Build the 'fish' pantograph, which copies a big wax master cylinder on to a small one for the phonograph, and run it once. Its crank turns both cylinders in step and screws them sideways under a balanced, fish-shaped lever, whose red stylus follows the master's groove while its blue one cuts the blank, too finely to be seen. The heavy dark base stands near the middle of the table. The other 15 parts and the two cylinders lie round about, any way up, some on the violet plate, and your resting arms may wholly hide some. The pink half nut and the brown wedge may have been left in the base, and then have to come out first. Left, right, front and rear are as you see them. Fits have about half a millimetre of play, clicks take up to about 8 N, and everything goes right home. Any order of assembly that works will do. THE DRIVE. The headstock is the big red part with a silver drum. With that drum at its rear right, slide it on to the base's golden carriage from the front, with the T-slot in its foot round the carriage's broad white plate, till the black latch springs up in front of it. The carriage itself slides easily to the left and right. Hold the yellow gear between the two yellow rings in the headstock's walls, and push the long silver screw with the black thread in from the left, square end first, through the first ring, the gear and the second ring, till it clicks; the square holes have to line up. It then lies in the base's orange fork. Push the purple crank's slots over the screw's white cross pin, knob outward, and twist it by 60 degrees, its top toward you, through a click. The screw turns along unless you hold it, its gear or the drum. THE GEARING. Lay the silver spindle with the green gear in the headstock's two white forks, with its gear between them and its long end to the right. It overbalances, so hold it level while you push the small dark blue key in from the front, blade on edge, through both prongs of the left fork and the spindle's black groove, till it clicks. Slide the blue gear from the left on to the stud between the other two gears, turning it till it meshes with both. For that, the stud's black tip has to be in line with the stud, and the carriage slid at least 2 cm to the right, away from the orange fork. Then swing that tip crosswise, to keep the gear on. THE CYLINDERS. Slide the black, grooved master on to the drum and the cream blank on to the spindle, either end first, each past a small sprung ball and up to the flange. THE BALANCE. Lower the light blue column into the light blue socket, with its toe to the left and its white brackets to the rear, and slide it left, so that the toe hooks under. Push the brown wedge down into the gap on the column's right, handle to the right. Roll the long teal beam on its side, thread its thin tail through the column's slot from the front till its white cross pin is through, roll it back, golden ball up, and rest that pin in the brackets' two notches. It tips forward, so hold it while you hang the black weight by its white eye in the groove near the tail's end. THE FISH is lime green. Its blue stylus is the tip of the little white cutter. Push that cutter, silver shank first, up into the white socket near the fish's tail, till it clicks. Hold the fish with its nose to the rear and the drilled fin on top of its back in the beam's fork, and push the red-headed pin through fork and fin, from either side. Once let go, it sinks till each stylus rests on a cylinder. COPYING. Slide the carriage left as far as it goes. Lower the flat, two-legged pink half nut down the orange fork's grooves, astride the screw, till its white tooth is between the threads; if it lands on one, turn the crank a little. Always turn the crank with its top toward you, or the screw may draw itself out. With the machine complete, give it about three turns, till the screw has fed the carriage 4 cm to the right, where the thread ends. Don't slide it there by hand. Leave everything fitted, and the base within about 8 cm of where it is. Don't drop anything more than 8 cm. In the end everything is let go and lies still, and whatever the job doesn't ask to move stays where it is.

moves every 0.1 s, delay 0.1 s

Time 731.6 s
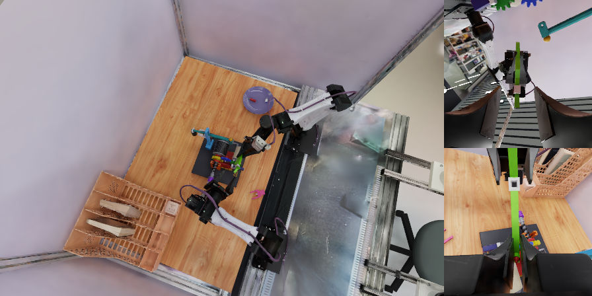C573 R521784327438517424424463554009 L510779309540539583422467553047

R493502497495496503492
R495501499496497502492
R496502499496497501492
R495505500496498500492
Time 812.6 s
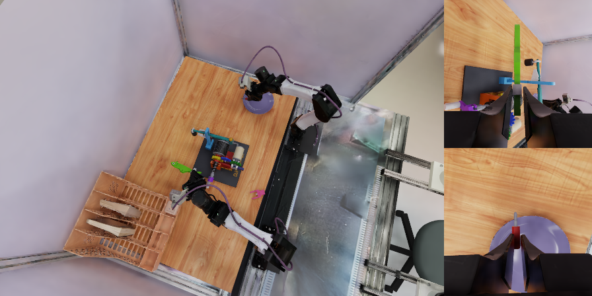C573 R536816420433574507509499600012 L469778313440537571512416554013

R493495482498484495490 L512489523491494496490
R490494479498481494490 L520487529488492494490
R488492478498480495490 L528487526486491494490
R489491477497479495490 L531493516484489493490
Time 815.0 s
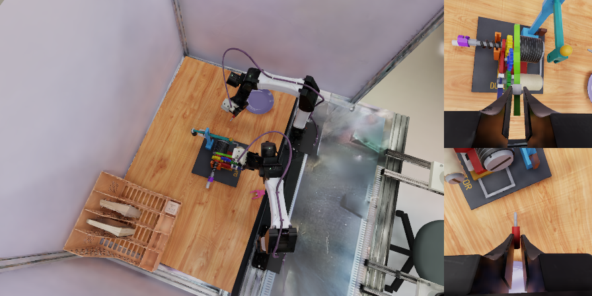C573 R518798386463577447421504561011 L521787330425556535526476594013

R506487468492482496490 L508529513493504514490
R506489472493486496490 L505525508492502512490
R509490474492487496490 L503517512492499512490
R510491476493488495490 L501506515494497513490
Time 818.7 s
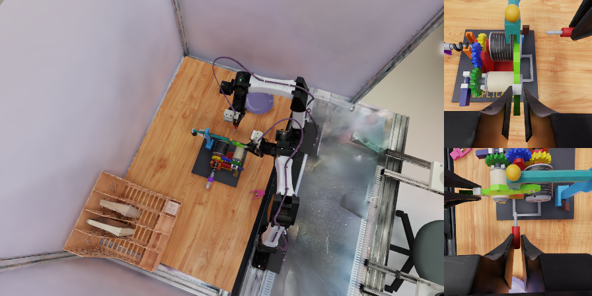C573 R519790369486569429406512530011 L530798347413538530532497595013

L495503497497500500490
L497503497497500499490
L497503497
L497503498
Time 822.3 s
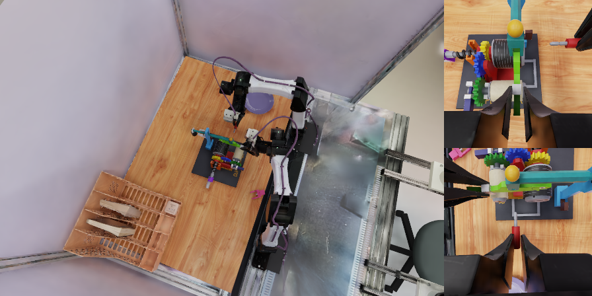C573 R519790370486569429405512530011 L525798348413539529532501595013

L499499498
L499500498
hold
hold
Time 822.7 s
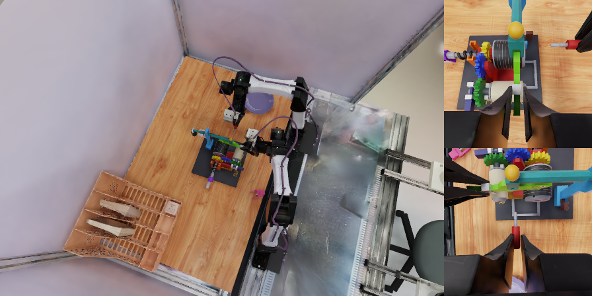C573 R519790370486570430405512530011 L525798347412538529531501595013

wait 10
L499498500
L498497501
L496496501
L495495502
L495496502
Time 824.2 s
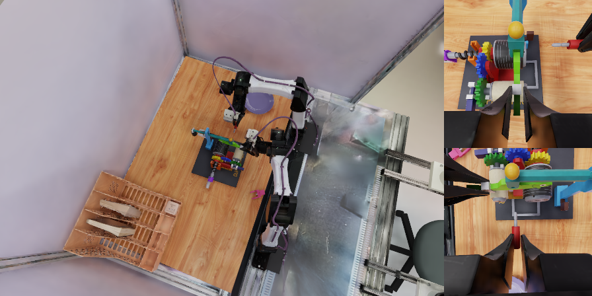C573 R519790370486570430405512530011 L525797347412538528531501595013

L496497502
L498497503
L498497503
L499498502
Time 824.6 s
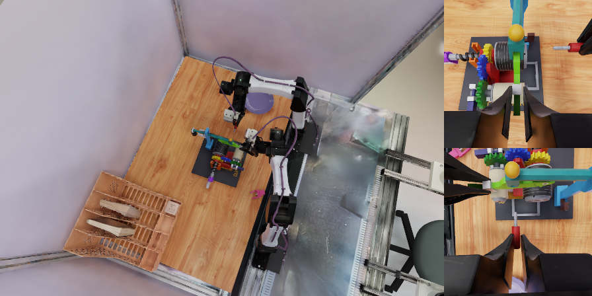C573 R519790370486570430405512530011 L524797347412538528531502595013

L499498502
L499498502
L499498502
L500498502
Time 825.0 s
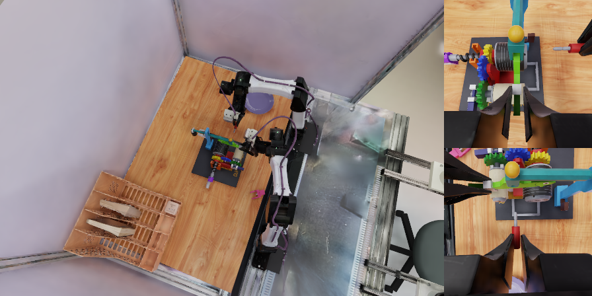C573 R519790370486570430405512530011 L524797347412538528531502595013

L500498502
L501498502
L501498502
L501498502
L501498502
L501498502
L501499502
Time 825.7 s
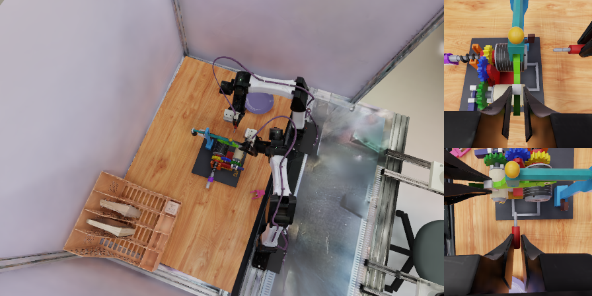C573 R519790370486570430405512530011 L523797347412538528531502595013

hold
hold
hold
R501504499498501502490
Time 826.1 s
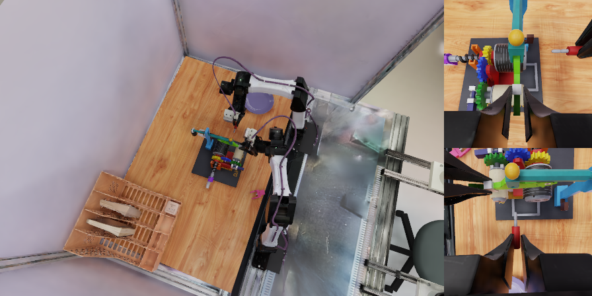C573 R519790370486570430405512530011 L523796347412538528531501595013

R502508497496502504490
R502508497496502504490
R502503496497501504490
R496496491497501504490
R496495486496501503490
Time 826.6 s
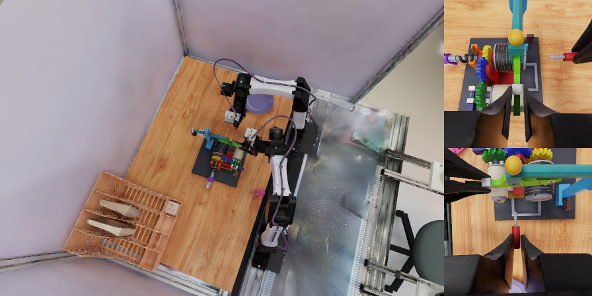C573 R520793370485570430405510531012 L523796347412538528531501595013

R497495484496501501490
R498495482496501501490
R499495482496501501490
R499495483496501501490
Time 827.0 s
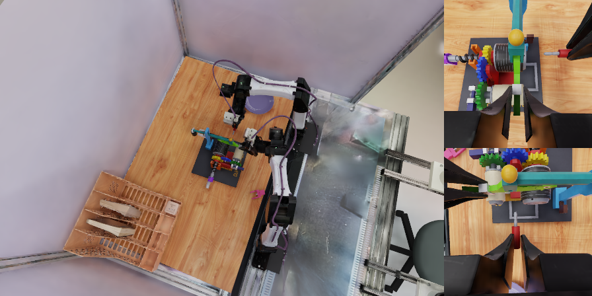C573 R518793368483570430405509531011 L523796347412538528531501595013

R499495484496501501490
R500497487496501500490
R501498488496501500490
R501498489496501500490
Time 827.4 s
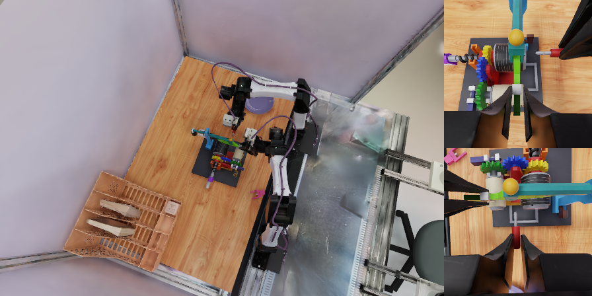C573 R517792365483569430405509532012 L523796347412538528531501595013

R502499489496501500490
R502499488496501500490
R503499490496500500490
R502498491496500501490
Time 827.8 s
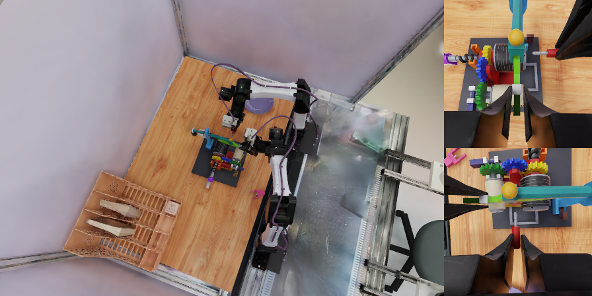C573 R517793364483569430406509532012 L523796347412538528531501595013

R503497492496500501490
R503497492496500501490
R503497492496500500490
R503497492496500500490
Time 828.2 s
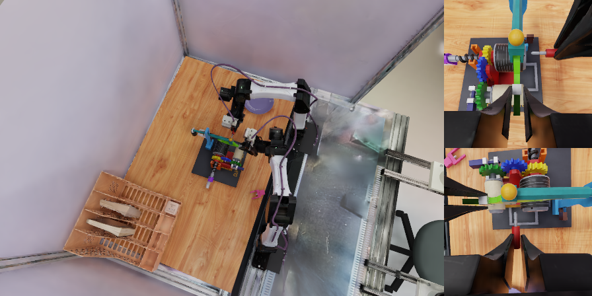C573 R517793364483569430406509532012 L523796347412538528531501595013

R503497493497500500490
R502497495
R501498497
hold
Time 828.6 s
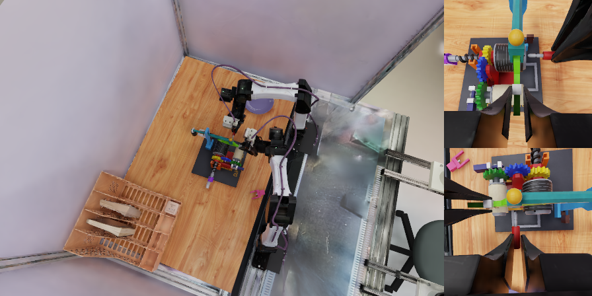C573 R517792362482567428406510532012 L523796347412538528531501595013

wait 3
L500499500
L500498500
hold
hold
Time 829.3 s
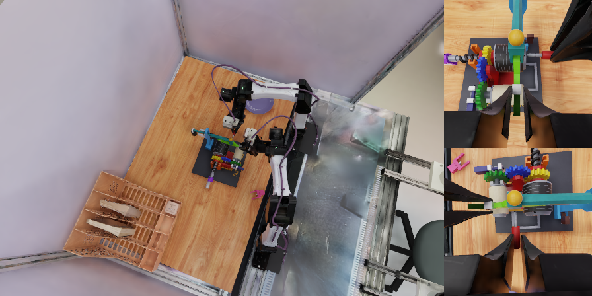C573 R517792361482567428406510532011 L523796348412538529531501595013

hold
hold
R499501499499499502490
R498500498498499503490
R498500498499499503490
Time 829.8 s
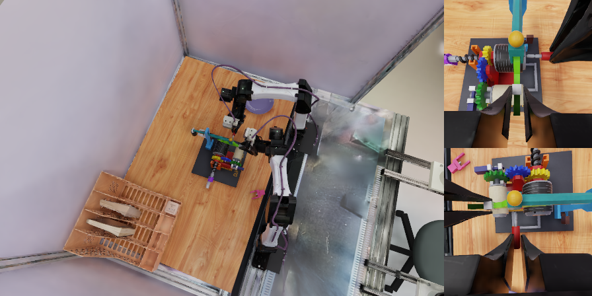C573 R517792361482567428406510532011 L523796348412538529531501595013

R497497498499499503490
R498496499499499503490
R498496499499499503490
R498496499
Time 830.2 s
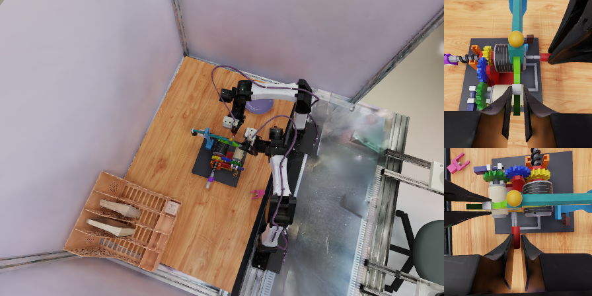C573 R517793361482566427406510532011 L523796348412538528531501595013

R499496499
R499496499
R499497500
hold
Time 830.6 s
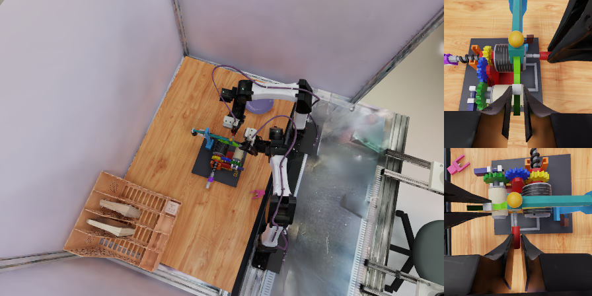C573 R517792361481565427406508532012 L523796348412538528531501595013

hold
hold
hold
R500501502502501501490
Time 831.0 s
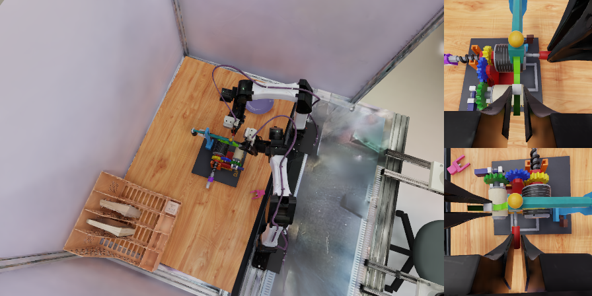C573 R517792361481565427405508531011 L523796348412538528531501595013

R501501504504501502490
R501501504504501502490
R501501504504501501490
R501503504503501500490
R501505504503501499490
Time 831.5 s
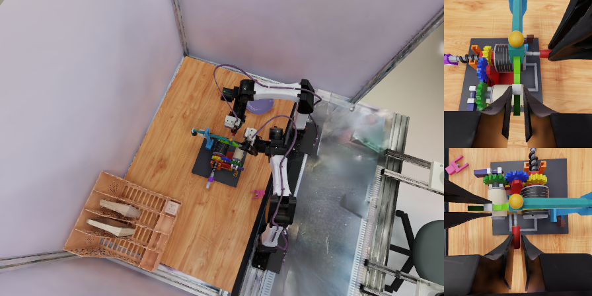C573 R517791361479565427405505531012 L523796348412538528531501595013

R501505504503501499490
R501505504503501499490
R501504504503501499490
R501503503
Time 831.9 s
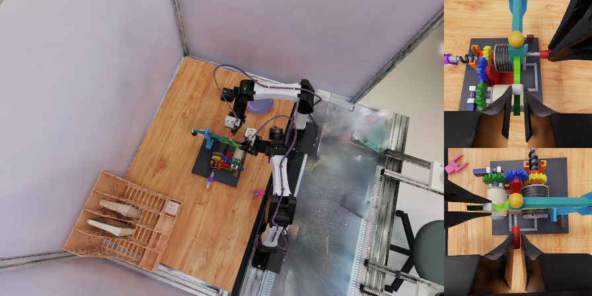C573 R517791361479565427405505531012 L523796348412538528531501595013

R501501502
hold
hold
hold
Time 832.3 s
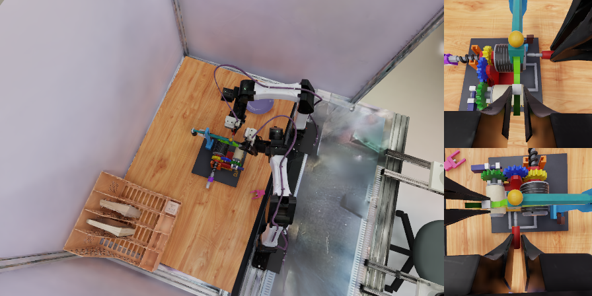C573 R517792362479567429405504532012 L523796348412539528531501595013

hold
hold
R500501499500500502490
R500501499500501503490
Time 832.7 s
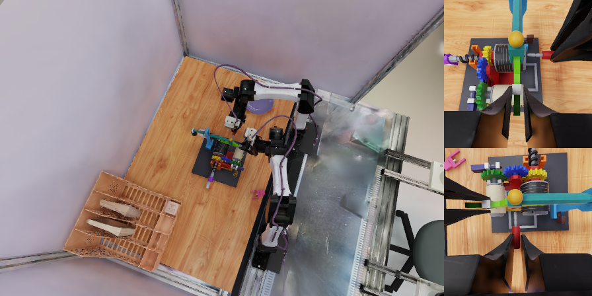C573 R517792362479567429405504532012 L523796348412539528531501595013

R500501499500501503490
R498498499500501503490
R497498500
R497500500
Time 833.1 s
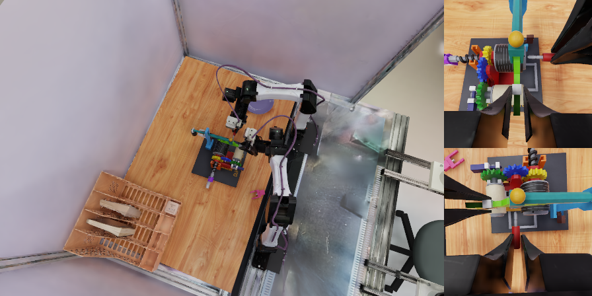C573 R518792362477567429406502533012 L523796348412539528531501595013

hold
hold
hold
hold
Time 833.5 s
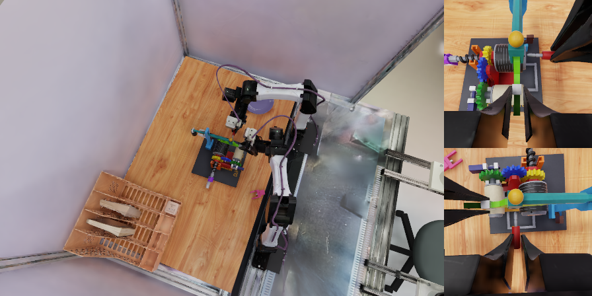C573 R517792362476567429406501533012 L523796348412539528531501595013

hold
R500500499500499501490
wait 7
R501500498 L499501500
R502500496
R502499497
R501498498
R499497500
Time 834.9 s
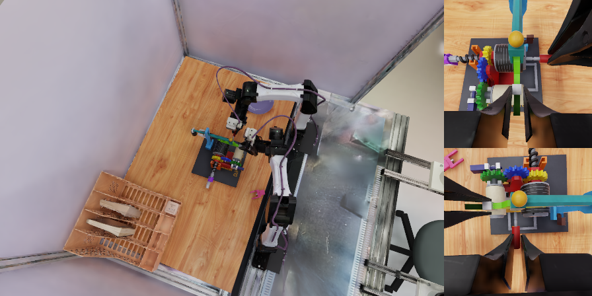C573 R518793361477567429405501532011 L523796348412539528531501595013

R499498500
R500498500
R500498500
R500498500
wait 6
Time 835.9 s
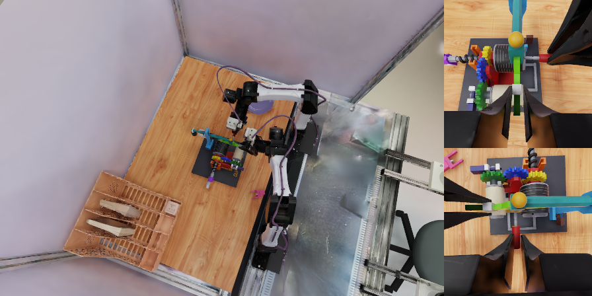C573 R518792361476566429405500532012 L523796348412538529531501595013

hold
R499499499
R498499498
R498499497
R498499496
R498499497
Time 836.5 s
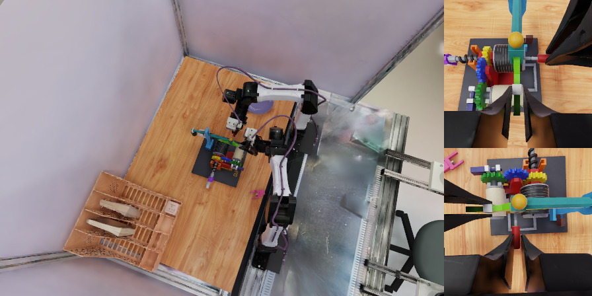C573 R517792360476566429405501532011 L523796348412538529531501595013

R498499498
hold
hold
hold
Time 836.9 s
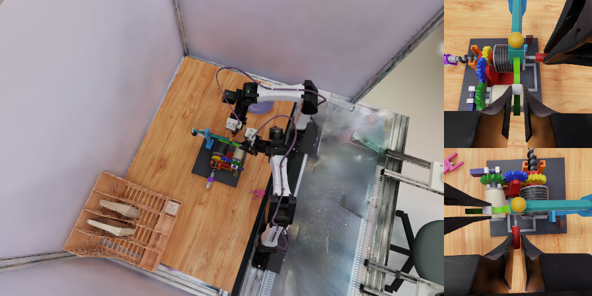C573 R517792359476566429405500533011 L523796348412538529531501595013

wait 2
R499500499
R498500497
R498500495
R497500495
R498500497
R499500498
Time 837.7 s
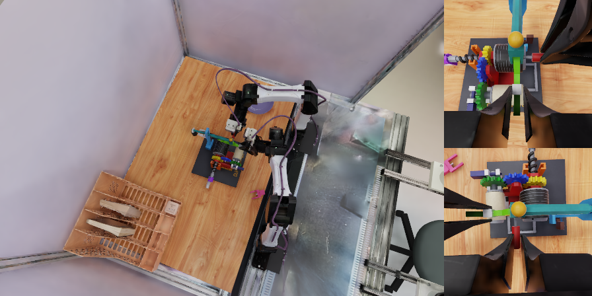C573 R517792358476566429405500532011 L523796348412538529531501595013

hold
hold
hold
hold
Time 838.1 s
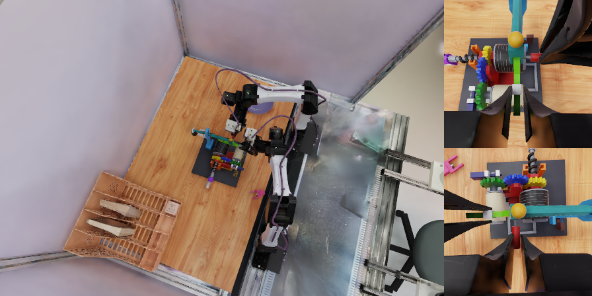C573 R516792358476566429405501533011 L523796348412538529531501595013

R499500498
R498500496
R498500494
R497500493
R497500493
R497500493
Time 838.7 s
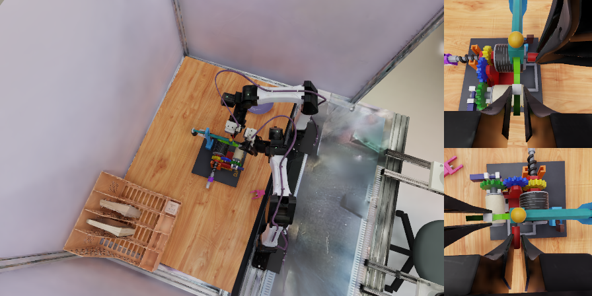C573 R516792356476567430405500532011 L523796348412538528531501595013

R498500495
R498500497
R499500498
hold
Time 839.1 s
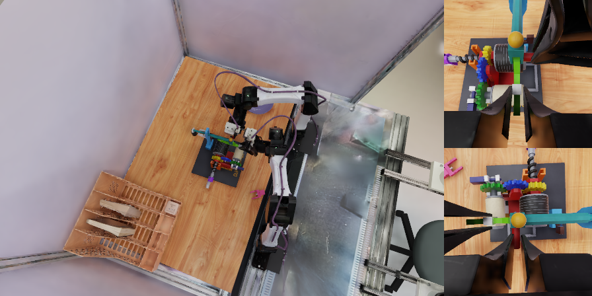C573 R516792355476567430405500533012 L523796348412538528531501595013

hold
hold
R499500499499500501514
R500500500499500501511
R500500500499499501510
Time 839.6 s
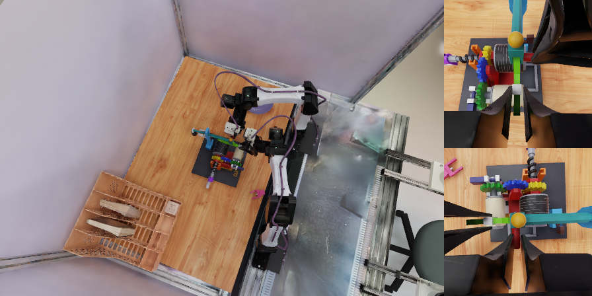C573 R515792355476567430406500533017 L523796348412538528531501595013

hold
R504501506
R506501513
R509499521
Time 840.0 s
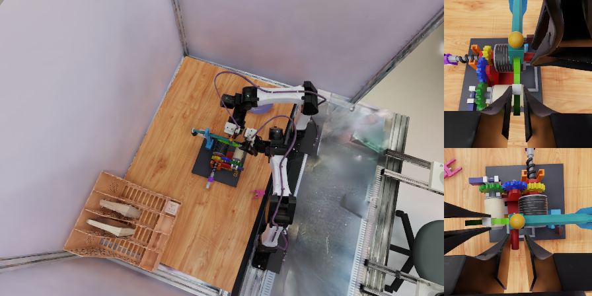C573 R515792355475567430405499532022 L523796348412538528531501595013

R512497526
R511496523
R511493519
R509491514
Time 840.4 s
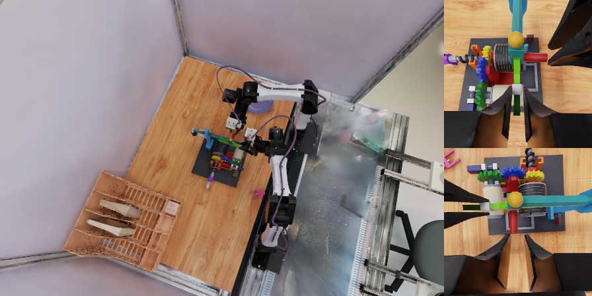C573 R517792361475567430406499533022 L523796348412538528531501595013

R507490514
R507492513
R506493512
R506495511
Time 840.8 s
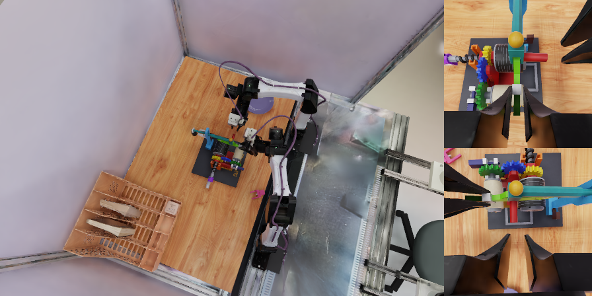C573 R518790365475567430405498532022 L523796348412538528531501595013

R505495511
R505496511
R504497508
R503499506498500497500
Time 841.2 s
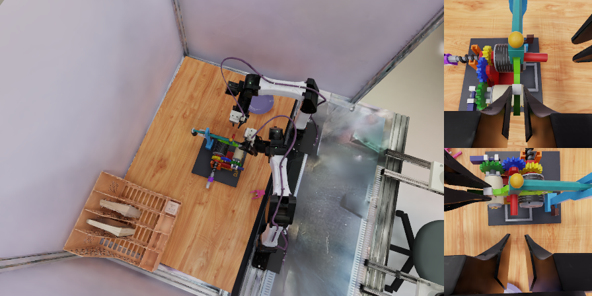C573 R519789368474567430405497532022 L523796348412538528531501595013

R502501504498500497500
R501501503498501497500
R501501503498501497500
R501501503498501497500
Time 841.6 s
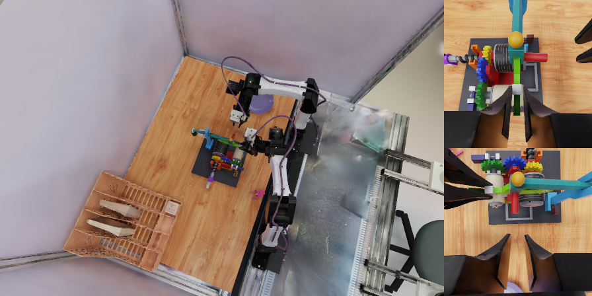C573 R520788368475567430405497531022 L523796348412538528531501595013

R500501503
R500501502
hold
hold
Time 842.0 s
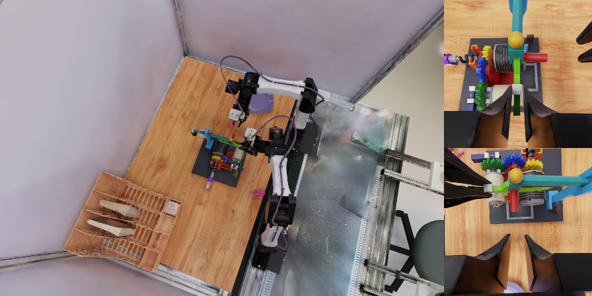C573 R520789369476566429405500532022 L523796348412538528531501595013

hold
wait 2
L500502500499500496490
L501504499498501492490
L501505499497501489490
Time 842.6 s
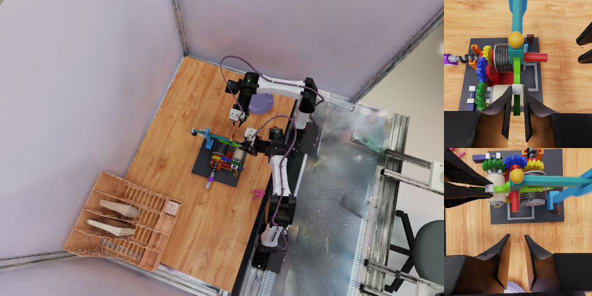C573 R520789369476566429405500532022 L523796347413539529532502595013

L501506499497500486490
L502506499498500489490
L502508499498500492490
L502510499498500495490
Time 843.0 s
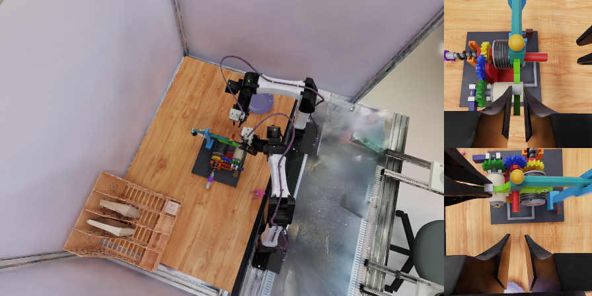C573 R520789369476566429405500532022 L523796347417548529533500594013

L501509499498499497490
L500508500
L500507500
L500506501
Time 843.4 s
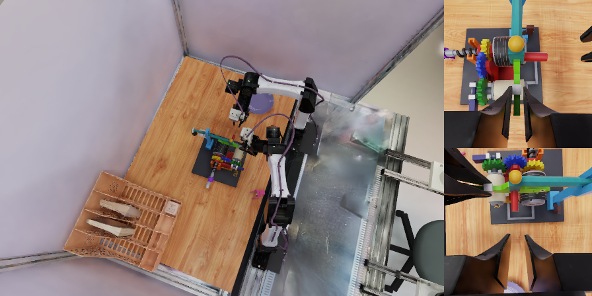C573 R520789369476566429405500532022 L524796347418550528533500594013

L500506501
L500504501
hold
hold
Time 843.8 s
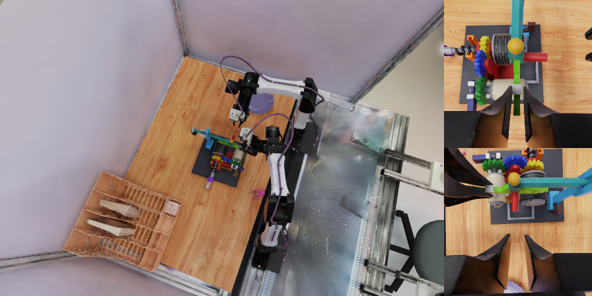C573 R520789369476566429405500532022 L524798347418551527532501595013

L500498501
hold
hold
hold
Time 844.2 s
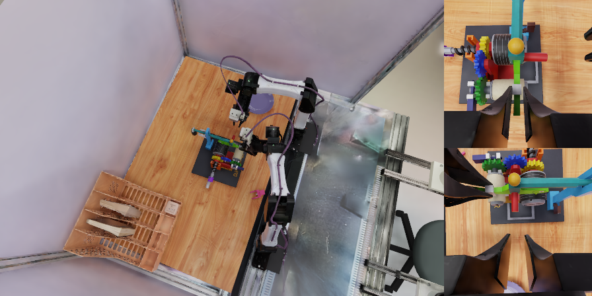C573 R520789369476566429405500532022 L524798347418551527532501595013

hold
L500500499
L500501498
L500501498
L500501498
L500501498499500500515
L500501498499500500515
L500501498499500500514
L500501498
L500501498
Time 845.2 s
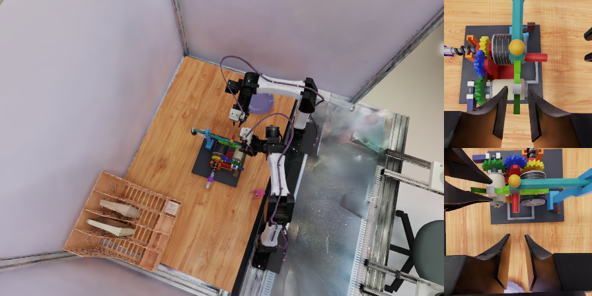C573 R520789369476566429405500532022 L524798347418551527532501595027

L500501498
L500501498
L504494497
L508487496
L514474495
L519461496
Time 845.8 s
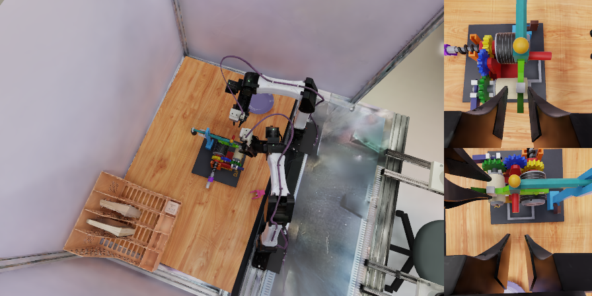C573 R520789369476566429405500532022 L524798346418552525531503595027

L518466498
L513480497
L505493495
L501496496
